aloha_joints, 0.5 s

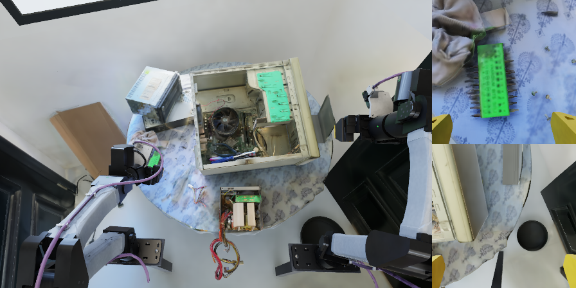R joints -13 78 97 -83 -7 -11, 279 -351 310, 46 3 -89, 2 -100 -2, 93. L joints -2 61 24 -14 6 12, 274 285 76, 63 -12 -77, -25 -97 -5, 73. Camera -100 18 861, 52 3 -85, 3 -100 -1
[-0.033, 1.069, 0.427, -0.248, 0.097, 0.201, 0.79, -0.221, 1.360, 1.694, -1.445, -0.122, -0.200, 1.00]

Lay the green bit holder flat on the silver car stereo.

[0.017, 1.109, 0.380, -0.089, 0.133, 0.148, 0.80, -0.221, 1.360, 1.694, -1.445, -0.122, -0.200, 1.00]
